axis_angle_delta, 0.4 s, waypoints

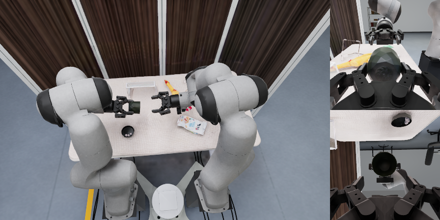R 407 50 210, 0 99 -16, -100 0 1, 85. L 409 173 190, 0 -98 -18, -100 0 0, 66. Camera -192 21 1113, 52 -4 -85, -7 -100 0

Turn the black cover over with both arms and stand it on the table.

right position: 1.2 3.4 -1.1; rotation: 1.00 -0.06 -0.01 9.3
left position: 1.2 -0.6 1.2; rotation: -1.00 -0.04 -0.03 10.7; gripper: 2.6
